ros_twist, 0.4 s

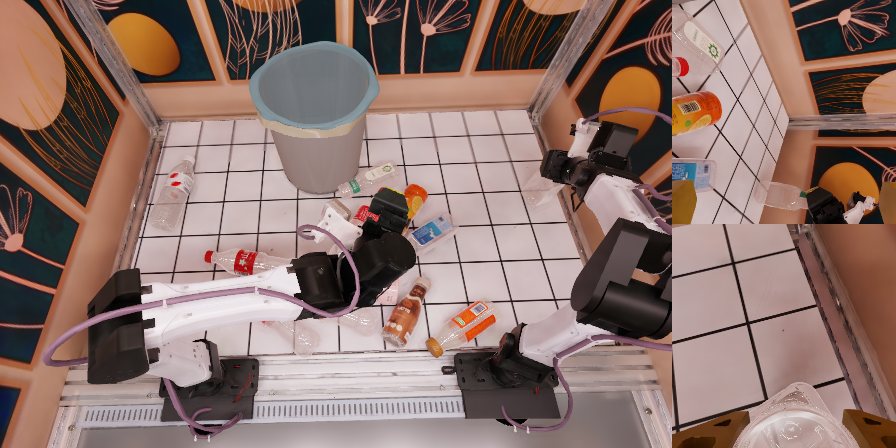R 417 -479 160, 71 -20 -67, -27 -96 1, 38. L 239 -52 271, 90 -29 -32, 23 -30 93, 79. Camera -107 26 855, 49 1 -87, -2 -100 -2

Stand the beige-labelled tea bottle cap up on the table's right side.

right_twist: {linear: {x: 0.000, y: 0.000, z: 0.001}, angular: {x: 0.01, y: 0.00, z: 0.00}}
right_gripper: {position: 0.027}
left_twist: {linear: {x: 0.000, y: 0.000, z: 0.000}, angular: {x: 0.00, y: 0.00, z: -0.01}}
left_gripper: {position: 0.080}
